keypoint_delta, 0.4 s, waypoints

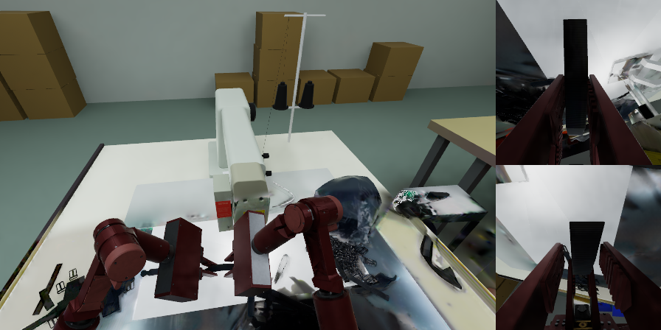R -40 569 332, -43 88 21, 5 25 -97, 31. L -89 587 335, 49 84 26, -6 -26 96, 16. Base. Camera 689, 1 59 81, 100 -1 0

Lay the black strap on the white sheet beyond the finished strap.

R508499499503501505505503496 L494496508494509483491500513 B500500500
